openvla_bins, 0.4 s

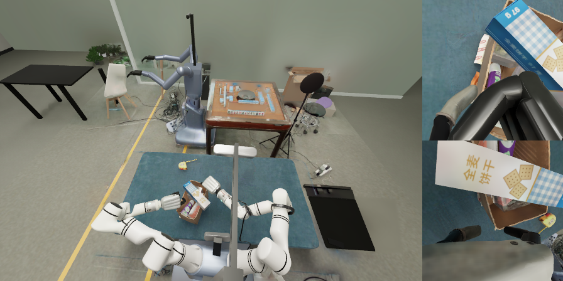R -22 315 1087, -18 48 86, -82 -55 14, 36, tips -6 96 118, -26 128 143, -27 78 76, -41 81 68, -55 74 64. L -200 369 1027, 25 28 93, 97 -10 -23, 34, tips 7 91 121, 32 120 145, 26 76 79, 40 79 71, 54 82 57. Camera 1252, 1 -67 -74

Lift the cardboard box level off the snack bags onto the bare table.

138 137 125 124 124 127 102 128 128 128 128 128 128 128 128 128 128 128 128 128 128 128 128 136 135 128 129 127 97 128 128 128 128 128 128 128 128 128 128 128 128 128 128 128
